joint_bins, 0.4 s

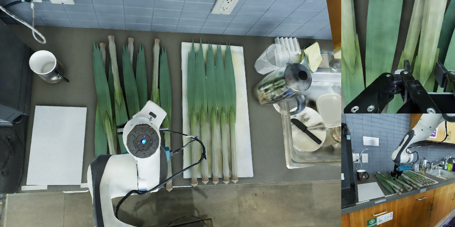R joints 53 23 -39 -126 25 155 -5, 597 123 167, 24 0 -97, 0 100 0, 38. Camera 489 141 998, 15 -16 -97, -16 -98 14

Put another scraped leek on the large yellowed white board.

128 128 128 128 128 128 128 113
